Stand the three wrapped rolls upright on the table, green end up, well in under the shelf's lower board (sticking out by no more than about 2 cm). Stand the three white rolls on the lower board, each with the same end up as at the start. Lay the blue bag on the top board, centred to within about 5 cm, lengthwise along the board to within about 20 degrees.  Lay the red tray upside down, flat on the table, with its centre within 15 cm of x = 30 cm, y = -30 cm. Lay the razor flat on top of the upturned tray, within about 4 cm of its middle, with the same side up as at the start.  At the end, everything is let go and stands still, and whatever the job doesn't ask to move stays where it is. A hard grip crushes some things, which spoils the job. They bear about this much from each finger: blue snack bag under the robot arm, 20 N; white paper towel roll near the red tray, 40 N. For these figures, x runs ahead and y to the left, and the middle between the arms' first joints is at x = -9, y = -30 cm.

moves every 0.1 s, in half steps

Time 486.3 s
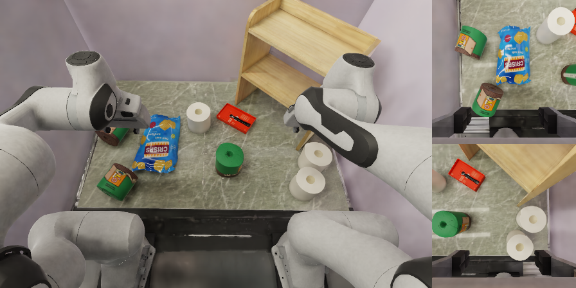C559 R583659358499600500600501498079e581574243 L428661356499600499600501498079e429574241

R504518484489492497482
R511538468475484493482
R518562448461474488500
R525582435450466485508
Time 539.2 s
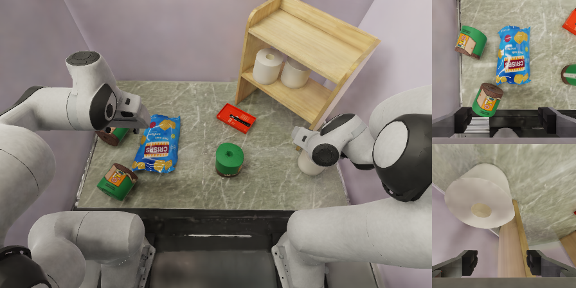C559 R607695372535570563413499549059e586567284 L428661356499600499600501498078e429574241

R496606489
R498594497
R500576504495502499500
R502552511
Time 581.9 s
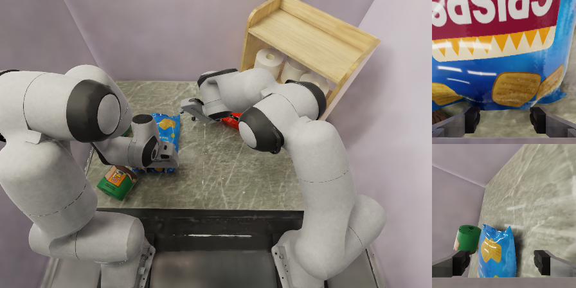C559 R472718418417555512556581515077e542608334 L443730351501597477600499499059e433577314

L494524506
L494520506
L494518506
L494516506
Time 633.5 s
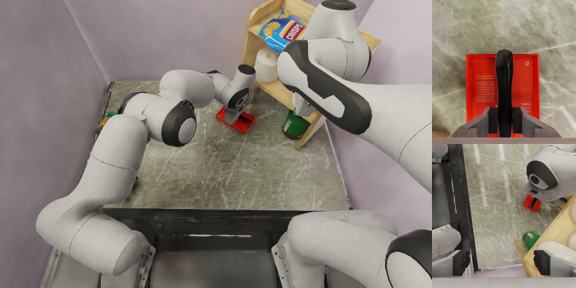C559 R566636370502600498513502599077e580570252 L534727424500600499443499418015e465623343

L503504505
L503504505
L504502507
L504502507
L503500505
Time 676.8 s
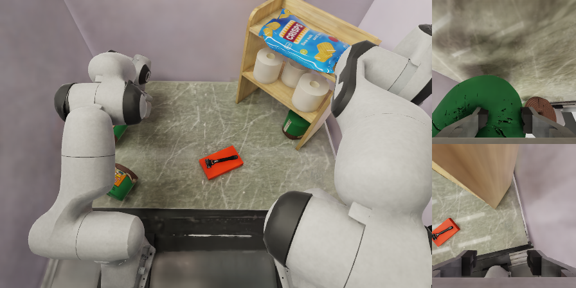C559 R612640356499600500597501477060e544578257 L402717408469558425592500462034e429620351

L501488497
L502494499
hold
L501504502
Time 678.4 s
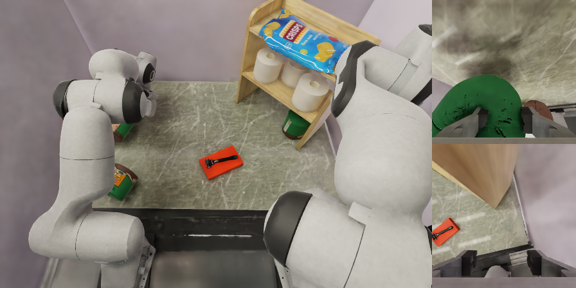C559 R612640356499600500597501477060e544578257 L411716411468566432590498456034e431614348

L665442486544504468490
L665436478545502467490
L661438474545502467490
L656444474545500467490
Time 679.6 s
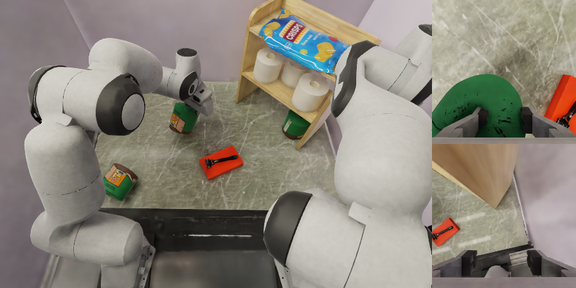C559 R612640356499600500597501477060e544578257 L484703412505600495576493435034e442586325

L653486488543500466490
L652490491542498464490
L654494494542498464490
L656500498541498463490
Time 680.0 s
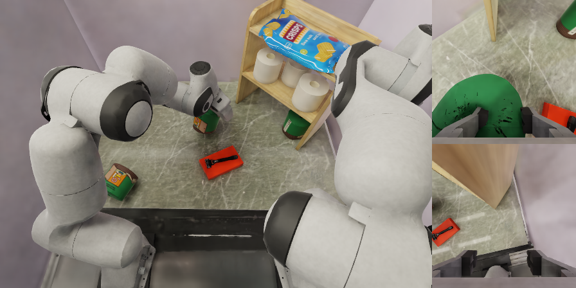C559 R612640356499600500597501477060e544578257 L508702411521596517571497429034e447587324

L658506506539498464490
L659510512537500465490
L646510529531498470490
L631510547525498476490
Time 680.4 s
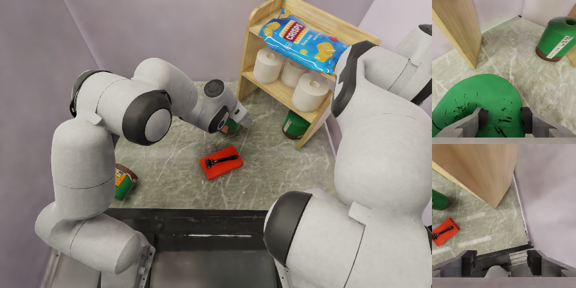C559 R612640356499600500597501477060e544578257 L531704410536587533567500426034e456593327

L613510568517494481490
L601508583512494484490
L591508593507492489490
L583510595504490491490
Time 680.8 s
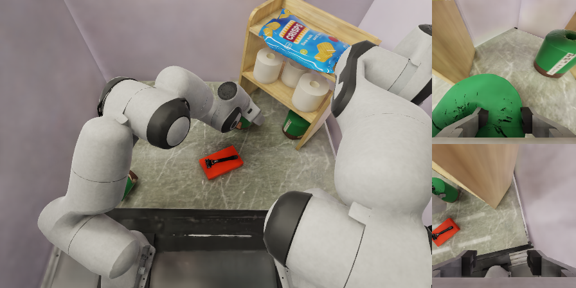C559 R612640356499600500597501477060e544578257 L544706417541583538566502425034e464602331

L568512581500490493490
L553510564500490493490
L542510549499490494490
L533508541499490494490
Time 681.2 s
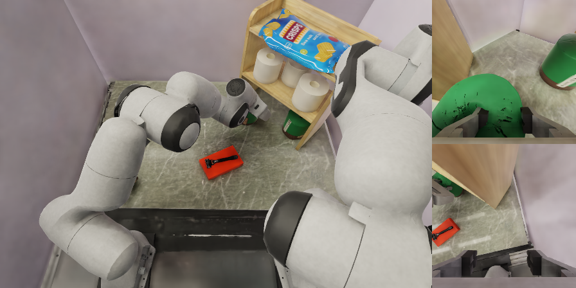C559 R612640356499600500597501477060e544578257 L552709425541583539566502425034e469611335

L528506537499490494490
L527510535499490494490
L521510529497490495490
L516510523496490493490
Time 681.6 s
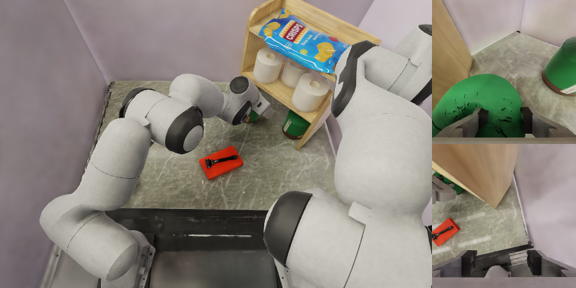C559 R612640356499600500597501477060e544578257 L555709428541583539566503425034e470614335

L510510517496490493490
L508508514498490492490
L507508512496490493490
L506508510496492493490
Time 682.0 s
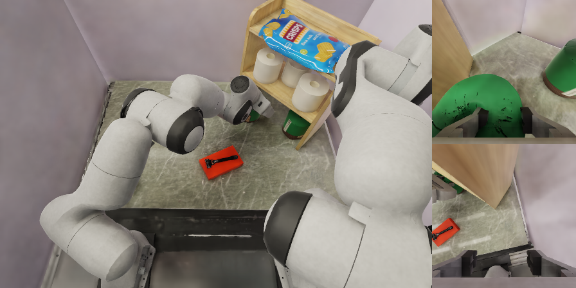C559 R612640356499600500597501477060e544578257 L555709429541582539567502426034e471615336

L505508509497492495490
L504510507497494495490
L502510503
L501510502
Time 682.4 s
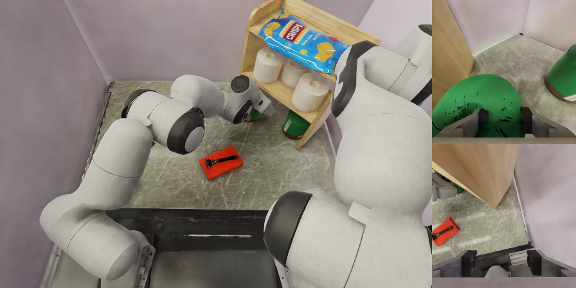C559 R612640356499600500597501477060e544578257 L556709430541582540569501427034e471616336

L500510500
L500510500
L499510498
L499508498
L499508498
L499508498
L499508498
L499508498
L499508498499500498528
L499508498499500498528
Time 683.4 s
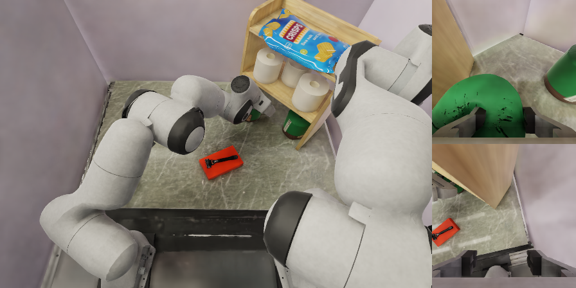C559 R612640356499600500597501477060e544578257 L557710430541582540569500428049e471617336

L497508499499500498521
L494502501
L490498503
L490496503
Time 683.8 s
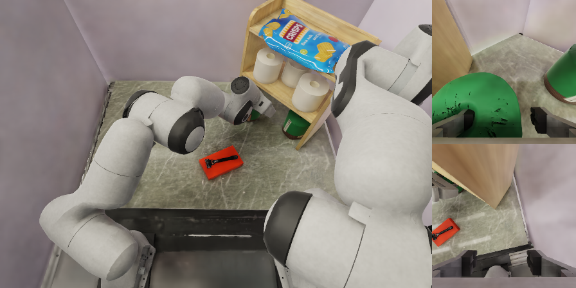C559 R612640356499600500597501477060e544578257 L557711431542582540569500428060e471618337

L493496500
L493476495
L495456491
L489440485
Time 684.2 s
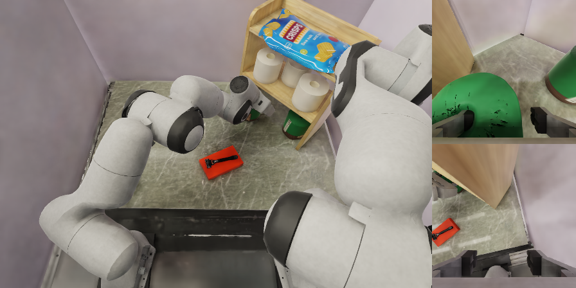C559 R612640356499600500597501477060e544578257 L556710431542581540569499428060e470617337

L483426478
L480428470
L476438463
L453456442499500503500
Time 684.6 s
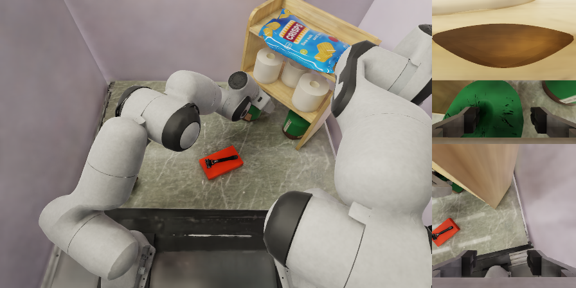C559 R612640356499600500597501477060e544578257 L555704431543581541570500428060e468613336

L434470422499498503500
L423490420507480496500
L419504420515464489500
L427528434520452486500
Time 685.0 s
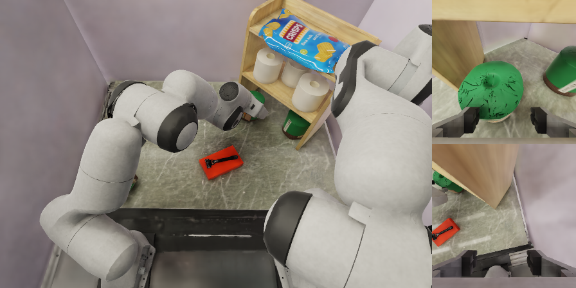C559 R612640356499600500597501477060e544578257 L544706423541578548576500436060e469606331

L437544444522446485500
L464564465517462490500
L482582489512476493500
L496594514509488495500
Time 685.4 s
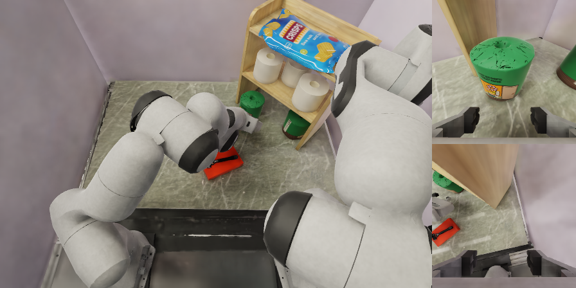C559 R612640356499600500597501477060e544578257 L538718415534573559587500450060e481611324

L499596535507492496500
L519564553507494496500
L541532562507496496500
L555500567507496496500
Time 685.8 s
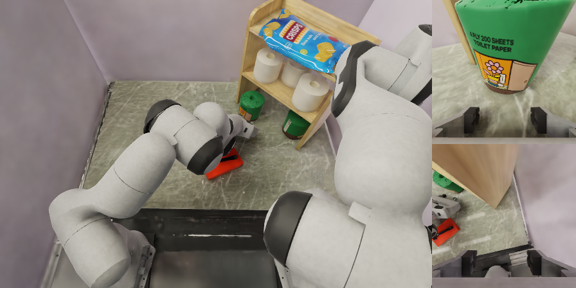C559 R612640356499600500597501477060e544578257 L538731420533572561587501451060e484623329

L560484567505496497500
L557478566
L556478565
L557482562
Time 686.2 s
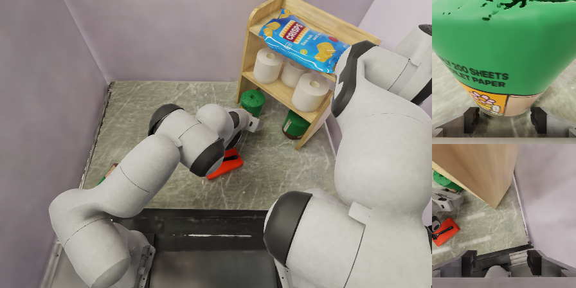C559 R612640356499600500597501477060e544578257 L545731428534572561588500452060e485629330

L556484560
L558486561
L560486560
L562486559
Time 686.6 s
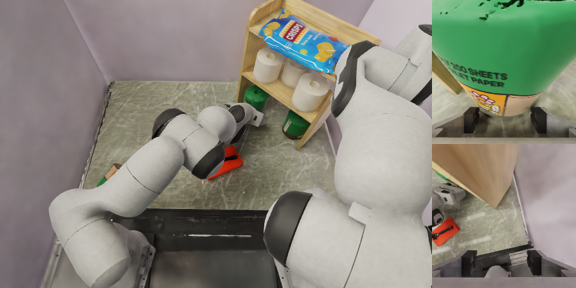C559 R612640356499600500597501477060e544578257 L550731436533572561588501452060e485636331

L564484558
L553484543
L543484526
L533484513
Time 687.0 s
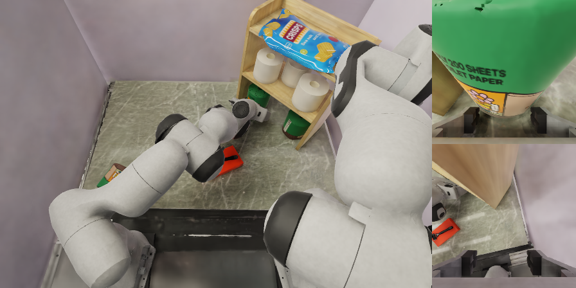C559 R612640356499600500597501477060e544578257 L554731442533571562588501452060e486643332

L525482507
L521480504
L520478502
L517480502
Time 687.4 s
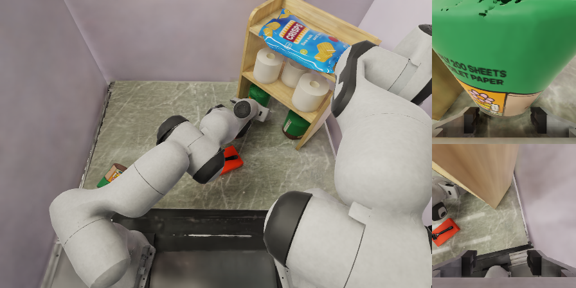C559 R612640356499600500597501477060e544578257 L556731442533571562588500453060e486645332

L513484499
L504492500
hold
L494502501
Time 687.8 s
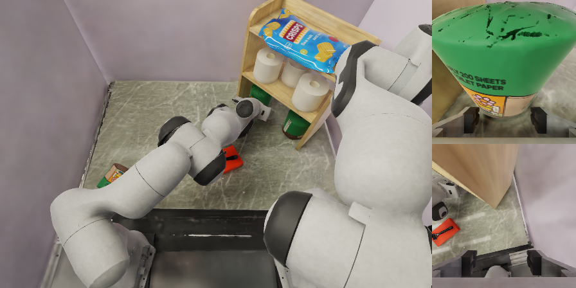C559 R612640356499600500597501477060e544578257 L558729442533570563588501453060e487645331

L494502501
L496502500
L496502500
L496504500
L496502500
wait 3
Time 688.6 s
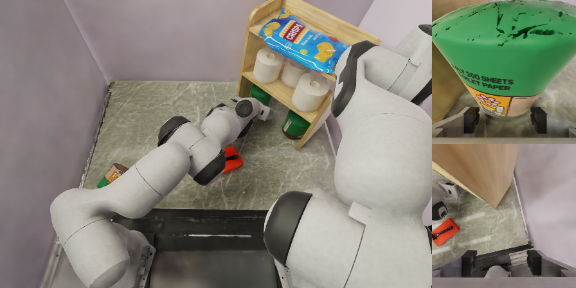C559 R612640356499600500597501477060e544578257 L557729443533570563588501453060e487645331

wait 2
L484492465
L465482432
L436474401490502503500
L412466380483502510500
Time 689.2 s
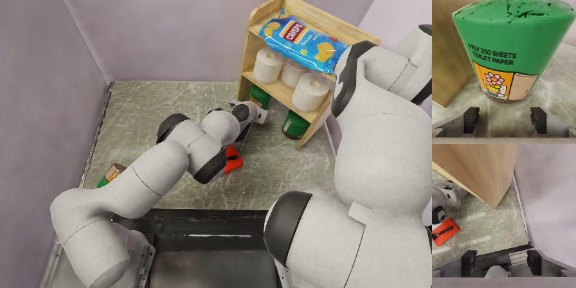C559 R612640356499600500597501477060e544578257 L553730437533571563589499454060e487638330

L385460377469502518500
L366456381458504524500
L355458385451504526500
L348460389449506527500
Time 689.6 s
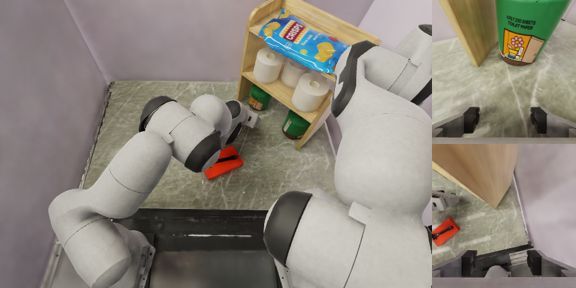C559 R612640356499600500597501477060e544578257 L536727423524584548590499456060e480617328

L350462393449506527500
L355466392451508526500
L358468395451506524500
L362470397451506524500
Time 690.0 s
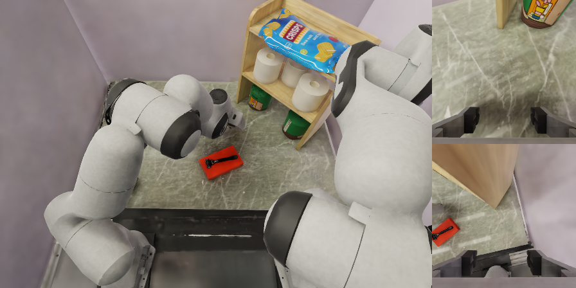C559 R612640356499600500597501477060e544578257 L514725409513596523590499457060e468600326

L363470399453506523500
L363470403453506523500
L365470407454506524500
L365470410454506524500
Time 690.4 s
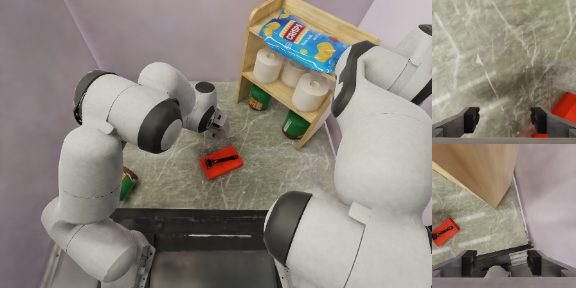C559 R612640356499600500597501477060e544578257 L494723395501600497591498458060e459590322

L362470413456506523500
L361470416456506523500
L360472417456506523500
L361472419456506523500
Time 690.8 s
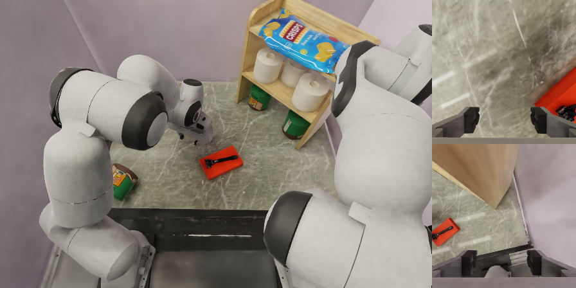C559 R612640356499600500597501477060e544578257 L474720382489595471591498458060e452585320

L362472421457504522500
L362474421457504522500
L363474422456504521500
L363474422455504522500
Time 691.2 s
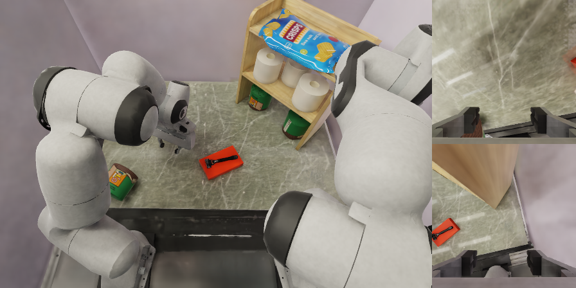C559 R612640356499600500597501477060e544578257 L454718370478583448591499459060e448584320

L363474422455504522500
L362474425455504522500
L372478431458506520500
L381484437460506519500
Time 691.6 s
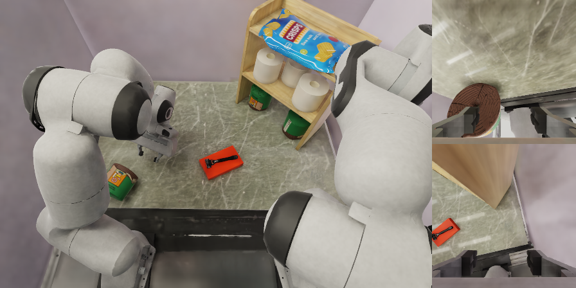C559 R612640356499600500597501477060e544578257 L435713357470565430592499460060e445584321

L418492462475506512500
L452500484486506508500
L477502500495506503500
L487500505497506502500
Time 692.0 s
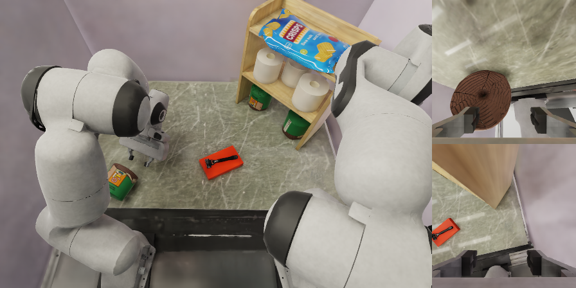C559 R612640356499600500597501477060e544578257 L428713353468558425592499460060e443585323

L490500506498506501500
L490500506498506501500
L491500508498506501500
L492500507
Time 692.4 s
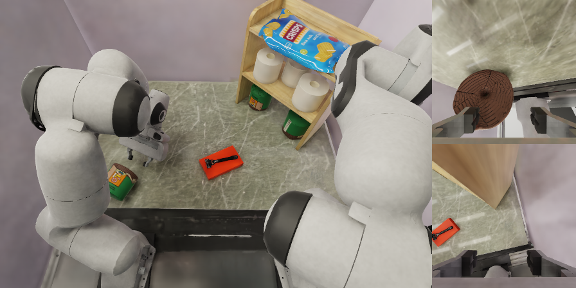C559 R612640356499600500597501477060e544578257 L427713353466558426591499458060e444585323

L496502505
L498502504
L499502503
hold
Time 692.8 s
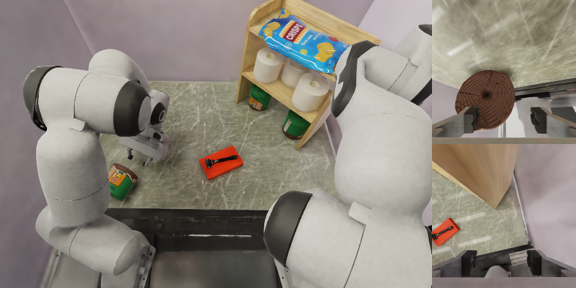C559 R612640356499600500597501477060e544578257 L426713354466557426591499458060e444585323

hold
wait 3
L496518489500504500500
L492536479500508500500
L489554469500512500500
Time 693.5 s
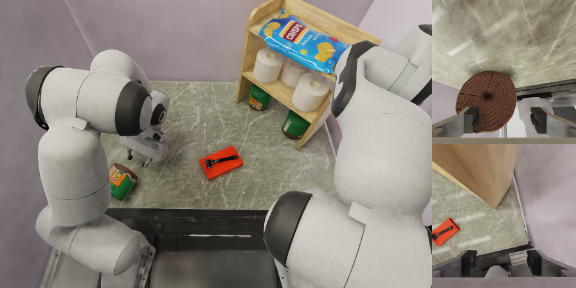C559 R612640356499600500597501477060e544578257 L426715353464557426590499456060e444586324

L487568461502514499500
L491554464502510499500
L494536469502506499500
L497516479
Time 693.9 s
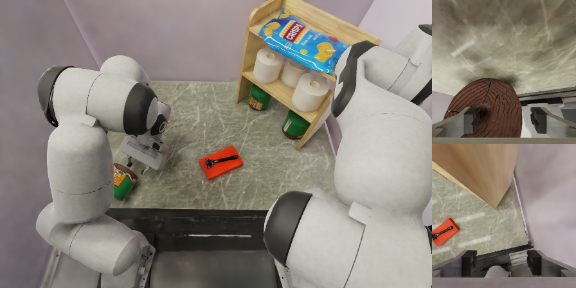C559 R612640356499600500597501477060e544578257 L423722349460555427588499452060e446589327

L500506484
L502502487505502497500
L502502487505502497500
L501502486505502497500
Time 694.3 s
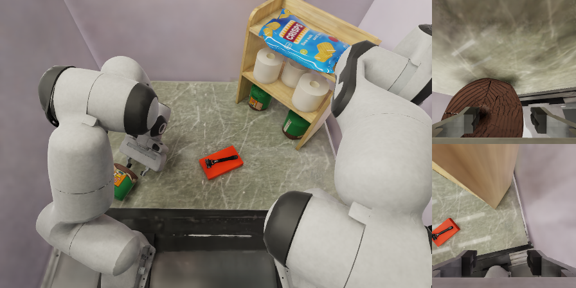C559 R612640356499600500597501477060e544578257 L423723348460555427588499452060e446589327

L501502486505500497500
L499502482505500497500
L498502480505500497500
L495502475508500498500
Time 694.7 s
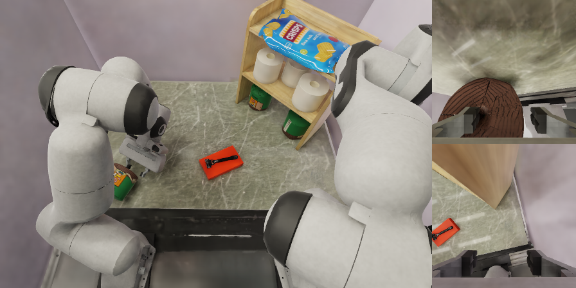C559 R612640356499600500597501477060e544578257 L423723347460555427587499451060e446589327

L493502472508500498500
L492502470508500498500
L491498468508498498500
L495496475508498498500
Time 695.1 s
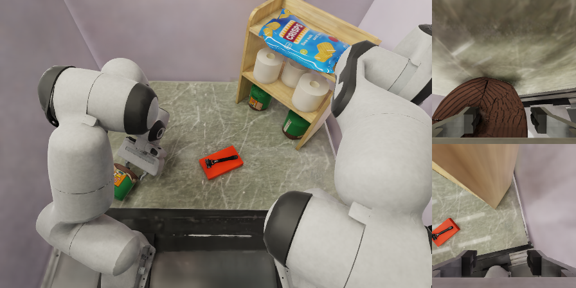C559 R612640356499600500597501477060e544578257 L421724344459555427587499451060e446589327

L499492482508498498500
L502492487508498498500
L504492491508498498500
L504492491508498498500
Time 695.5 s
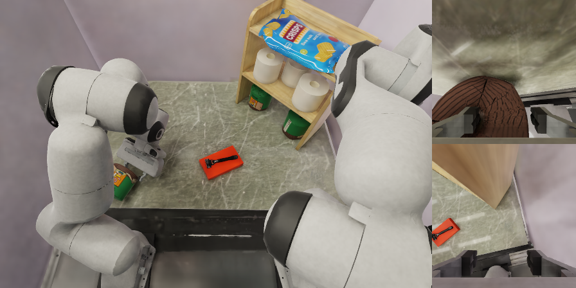C559 R612640356499600500597501477060e544578257 L421724343459555427587499451060e446589327

L504492491508498498500
L502492492508498498500
L500492493
L500494496
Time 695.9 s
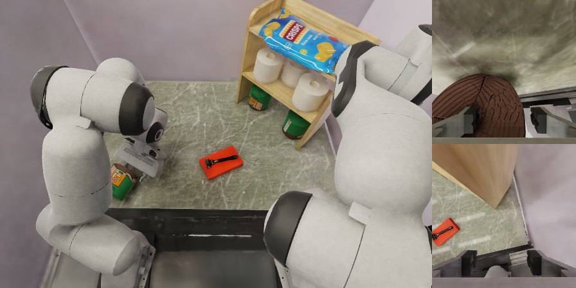C559 R612640356499600500597501477060e544578257 L421723342460557428587499451060e445587325

hold
hold
L501504502
L501506502
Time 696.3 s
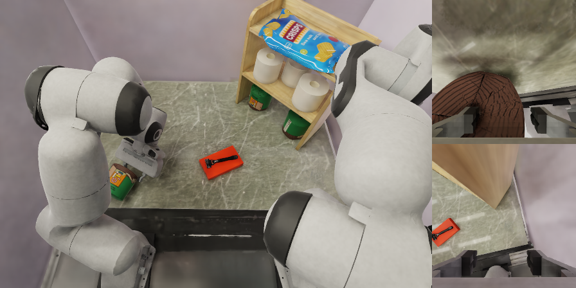C559 R612640356499600500597501477060e544578257 L421723342461558429588500452060e444586324

L501506502
L501506502
L501504502
L498504501
